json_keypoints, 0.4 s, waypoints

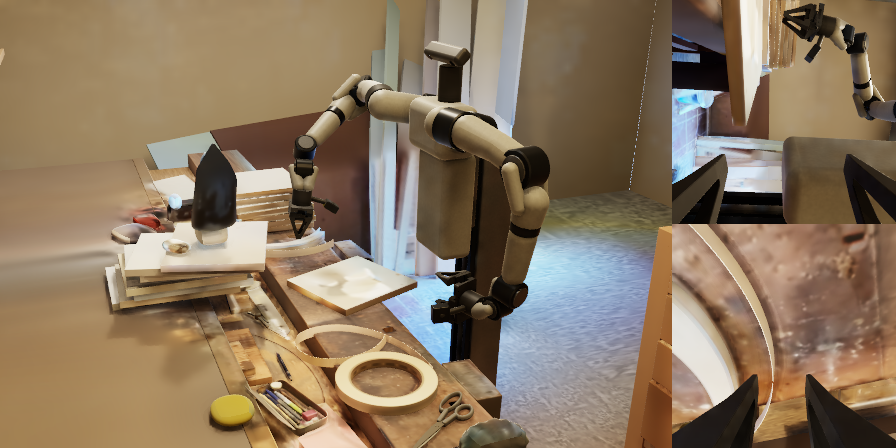R 320 -259 137, 13 4 -99, 22 97 7, 30. L 93 201 127, 29 -96 1, 6 3 100, 74. Camera 905 1704 913, -32 -88 -34, -94 34 0
{"right": {"points": [305.2, -264.7, 255.4, 314.8, -283.5, 134.7, 325.9, -235.1, 138.3]}, "left": {"points": [57.3, 316.0, 125.6, 95.5, 202.8, 173.9, 89.7, 199.8, 80.3]}}

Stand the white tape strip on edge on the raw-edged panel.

{"right": {"points": [302.5, -272.7, 254.4, 318.7, -299.2, 135.9, 321.6, -250.0, 135.5]}, "left": {"points": [57.2, 315.8, 125.6, 95.4, 202.6, 173.8, 89.6, 199.6, 80.4]}}
